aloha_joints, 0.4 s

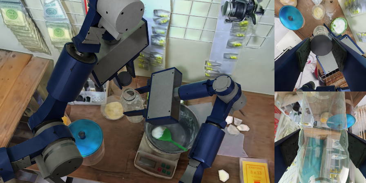R joints -67 127 112 -95 10 110 84, 449 18 283, 9 77 -63, -99 3 -10, 64. L joints -156 -140 105 -67 7 133 -95, 431 28 452, 11 -9 -99, 76 -64 14, 38. Camera 62 -47 1013, 51 6 -86, 11 -99 0
[-2.729, -2.439, 1.831, -1.164, 0.126, 2.325, -1.663, 0.44, -1.166, 2.214, 1.951, -1.665, 0.180, 1.916, 1.463, 0.74]

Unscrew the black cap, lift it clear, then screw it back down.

[-2.557, -2.437, 1.915, -1.227, 0.178, 2.279, -1.651, 0.00, -1.166, 2.214, 1.951, -1.665, 0.180, 1.916, 1.463, 0.27]
